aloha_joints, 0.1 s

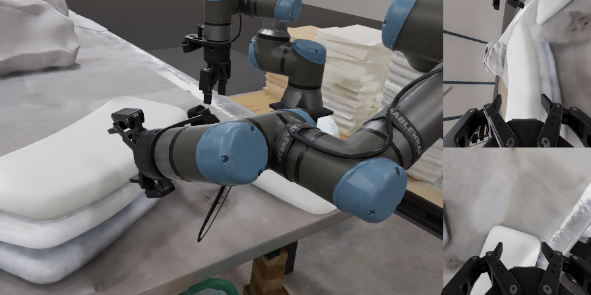R joints -66 -84 -128 -57 92 84, 407 -308 116, 0 0 -100, -87 -50 0, 88. L joints -85 -141 -58 -68 23 166, 833 35 203, 7 -91 -40, -22 38 -90, 88. Camera 1096 674 563, -53 -72 -45, -82 57 5
[-1.491, -2.464, -1.004, -1.186, 0.408, 2.901, 1.00, -1.145, -1.460, -2.236, -1.002, 1.599, 1.471, 1.00]

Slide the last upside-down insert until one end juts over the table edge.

[-1.491, -2.464, -1.004, -1.186, 0.408, 2.901, 1.00, -1.226, -1.535, -2.249, -0.909, 1.596, 1.649, 1.00]
